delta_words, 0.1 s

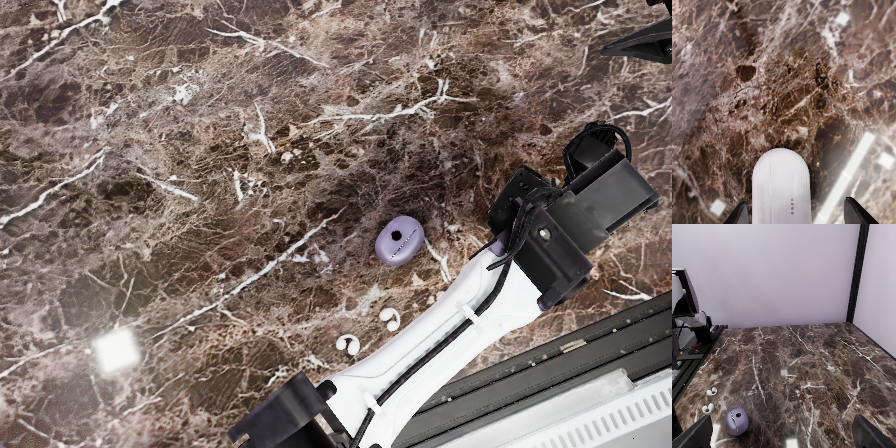R 227 492 293, -95 3 -30, -30 2 95, 84. L 243 713 167, 28 86 43, 83 0 -55, 56. Camera 757, 0 98 19, 100 0 0

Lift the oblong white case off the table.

R tipaway 0 open 1 L left 4 down 23 away 4 tipnear 1 tipleft 2 close 2
